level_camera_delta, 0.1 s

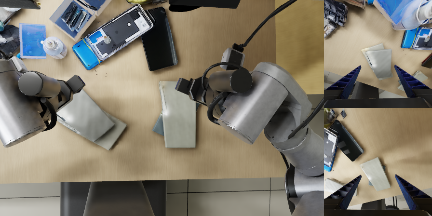R 220 748 3, -1 99 10, 93 5 -38, 103. L -123 780 -16, 9 100 1, 78 -7 62, 103. Camera 859, 16 99 -3, 99 -16 0

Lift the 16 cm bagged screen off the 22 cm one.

R476508488489526506500 L530517492488490498500
